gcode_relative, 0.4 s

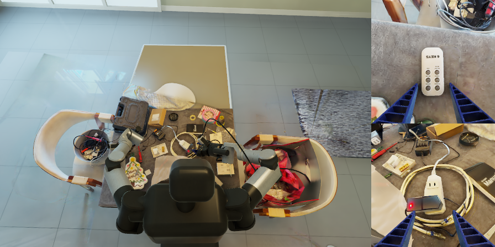R 432 -72 94, 43 68 -59, 79 -60 -13, 63. L 424 447 13, -6 50 -87, 99 12 0, 55. Camera -90 -9 1401, 47 0 -88, -2 -100 -1

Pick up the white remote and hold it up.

T1 G91 G1 X3.0 Y11.0 Z17.0 A-1.6 B11.8 C-11.2 S56.4
T2 G91 G1 X-0.3 Y0.2 Z-0.9 A0.0 B-0.2 C-0.2 S0.0
